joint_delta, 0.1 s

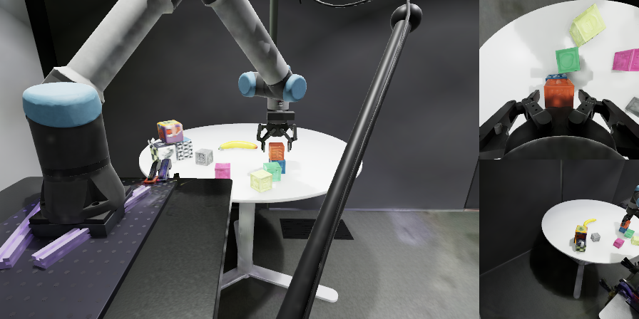R joints -232 -47 93 -136 -90 126, 509 -443 86, -1 0 -100, -2 100 0, 85. Camera -507 -319 436, 93 1 -36, 1 -100 0

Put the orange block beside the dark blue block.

R500495500505500500500
